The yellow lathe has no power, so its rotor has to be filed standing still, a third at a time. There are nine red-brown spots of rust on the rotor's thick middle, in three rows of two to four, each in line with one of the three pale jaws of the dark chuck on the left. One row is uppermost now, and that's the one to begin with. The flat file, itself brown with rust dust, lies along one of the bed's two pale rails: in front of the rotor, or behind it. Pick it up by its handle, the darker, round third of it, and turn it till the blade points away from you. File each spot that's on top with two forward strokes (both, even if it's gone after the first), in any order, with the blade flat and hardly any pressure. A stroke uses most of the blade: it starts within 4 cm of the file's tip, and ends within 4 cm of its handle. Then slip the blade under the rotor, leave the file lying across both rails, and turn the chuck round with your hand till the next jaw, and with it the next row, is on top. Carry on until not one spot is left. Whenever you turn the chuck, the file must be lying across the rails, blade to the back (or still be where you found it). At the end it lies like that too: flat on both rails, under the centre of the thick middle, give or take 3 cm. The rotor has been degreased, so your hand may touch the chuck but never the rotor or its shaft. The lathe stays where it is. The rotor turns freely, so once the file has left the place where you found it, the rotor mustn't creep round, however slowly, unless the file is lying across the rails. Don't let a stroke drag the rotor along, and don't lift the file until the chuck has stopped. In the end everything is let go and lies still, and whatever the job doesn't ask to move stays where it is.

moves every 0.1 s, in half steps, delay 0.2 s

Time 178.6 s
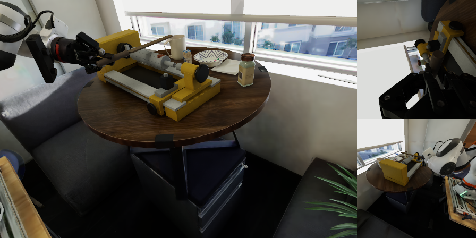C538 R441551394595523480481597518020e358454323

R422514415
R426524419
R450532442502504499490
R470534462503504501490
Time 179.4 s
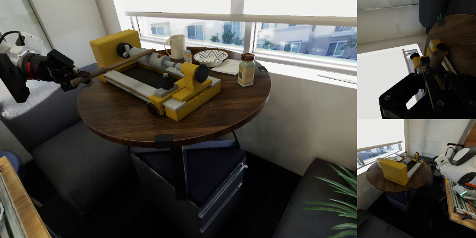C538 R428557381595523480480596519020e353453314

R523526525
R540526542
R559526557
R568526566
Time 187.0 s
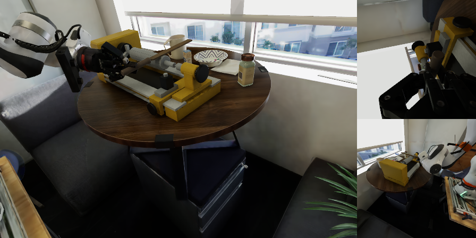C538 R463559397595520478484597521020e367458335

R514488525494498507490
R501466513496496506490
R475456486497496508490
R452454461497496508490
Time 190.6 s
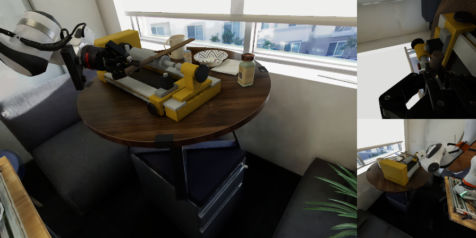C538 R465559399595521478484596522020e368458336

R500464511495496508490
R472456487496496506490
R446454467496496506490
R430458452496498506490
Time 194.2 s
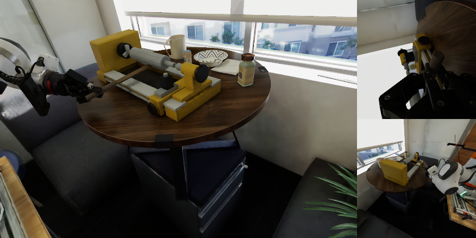C538 R431575393595522480483596523020e362459341

R542516548492500507490
R533516541495498508490
R524514534495498508490
R519512527495498508490
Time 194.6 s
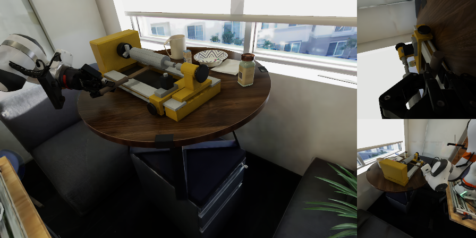C538 R439575400595522479483596523020e365462346

R512512521494498507490
R511514517493498509490
R509516518491498510490
R510518515488498513490
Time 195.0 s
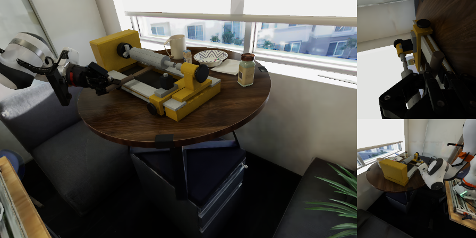C538 R442575403595522479483596522020e367463348

R511518517488496513490
R507518512490498513490
R504514509491498510490
R500512506493498509490
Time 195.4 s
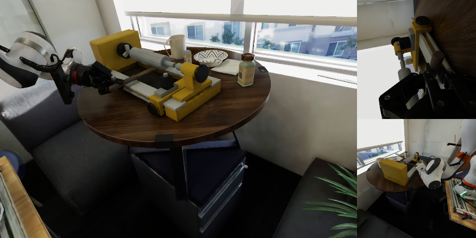C538 R443577405594524478480596519020e368464349

R495512504495498508490
R494510502497498508490
R494510502496498506490
R496508500496498506490
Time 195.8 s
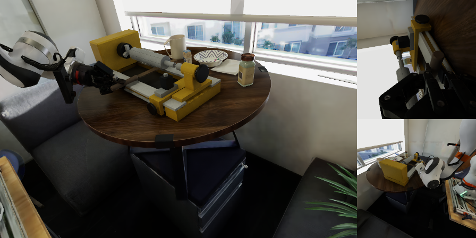C538 R444577406594525478479596518020e368464349

R497506499
R497502497
R499500496
R499500496
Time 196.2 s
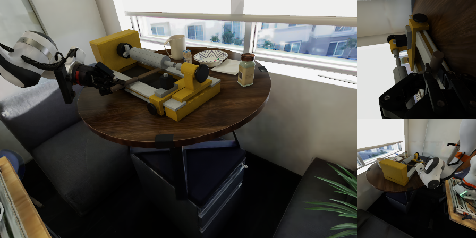C538 R444578406594527479476596516020e368464349

R499500496
R499500496
R499500496
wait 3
R499500496501500502540
R497500497500500500540
R497496497500500500540
R493492498500500500540
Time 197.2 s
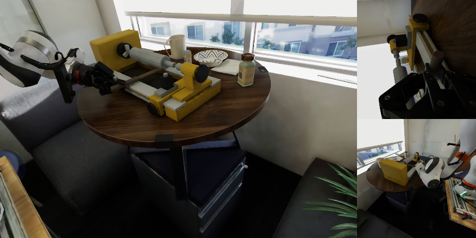C538 R444578406594527478476596516030e368464349

R483484500500500500540
R475478503500500500539
R456464508502500499529
R440452512502498499519
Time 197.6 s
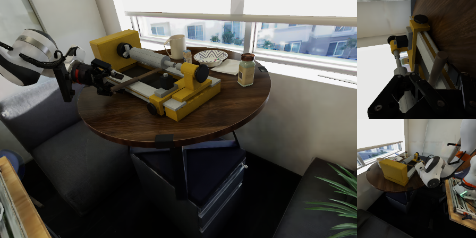C538 R443577406593528477475595517070e367463347

R432440507507502508509
R429432500514504514500
R439432487521508522500
R448438482526508528500
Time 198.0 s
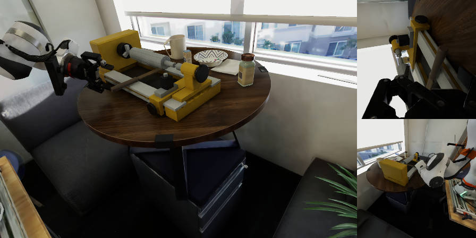C538 R436571408591533477471594520089e364460341

R456448476529510531500
R464454473530510533500
R471462470530512533500
R476466471528512534500
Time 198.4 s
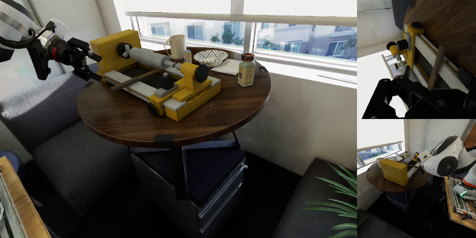C538 R428562407583551477458584535089e359455328

R476468471528512534500
R476470471528512534500
R479476474524510529500
R482482475520508524500
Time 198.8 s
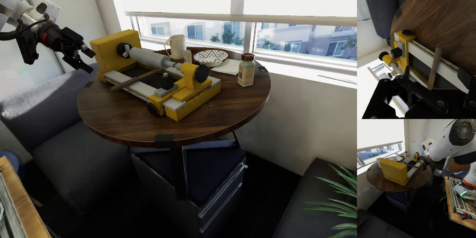C538 R425557404570569481447568550089e355453314

R486492480512506515500
R490502485505504507500
R494508490
R495514493
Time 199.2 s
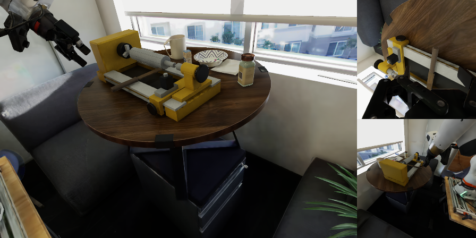C538 R423553402563577486442558558089e352453306

R498514494
R498512494
R499510496
R500506500
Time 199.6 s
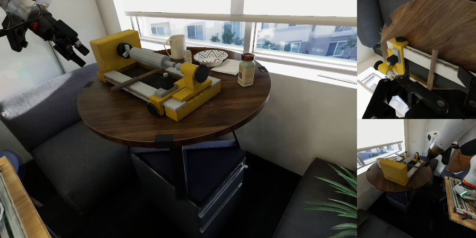C538 R423553401562577486442558558089e352453305

R501504502
R501504502
R501504502
R501502502
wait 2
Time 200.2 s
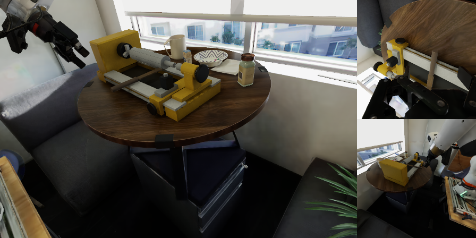C538 R423554400562577485442558557089e352453305

hold
R501498504
R501498504
R501498504
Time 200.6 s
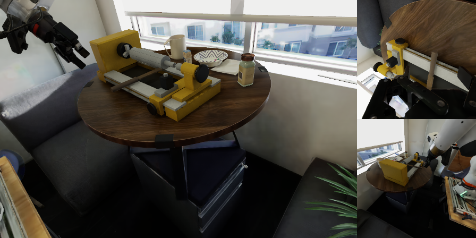C538 R423554400562577485442558558089e352453306

R501498504
hold
hold
hold
hold
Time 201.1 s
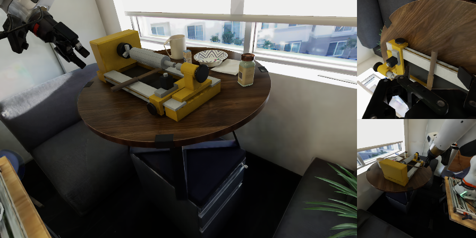C538 R423554401562577485442558558089e352453306

hold
hold
hold
hold
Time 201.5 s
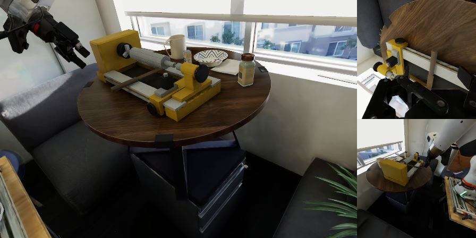C538 R423554401562577485442558558089e353453306

hold
hold
hold
hold
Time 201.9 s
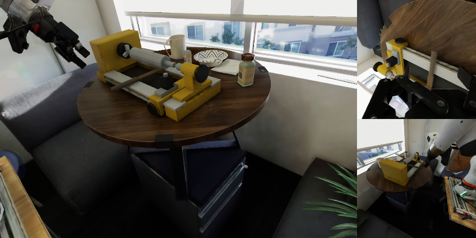C538 R423554401562577485442558558089e353453306

done
